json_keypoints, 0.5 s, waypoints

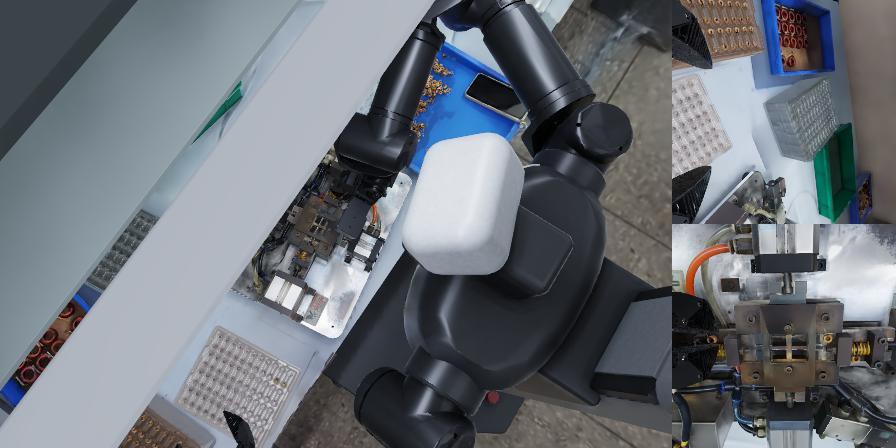R 316 -85 115, 29 9 -95, 95 13 30, 9. L 271 454 249, 76 -30 -58, -36 -93 1, 92. Camera 137 210 1288, 13 -19 -97, -83 -55 0
{"right": {"points": [280.9, -95.8, 229.3, 301.9, -86.4, 110.7, 329.2, -82.8, 119.3]}, "left": {"points": [179.8, 490.2, 318.3, 250.1, 401.8, 249.0, 291.1, 506.5, 248.2]}}

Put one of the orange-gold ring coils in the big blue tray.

{"right": {"points": [281.5, -99.1, 244.3, 306.8, -88.5, 127.1, 325.8, -86.1, 133.1]}}
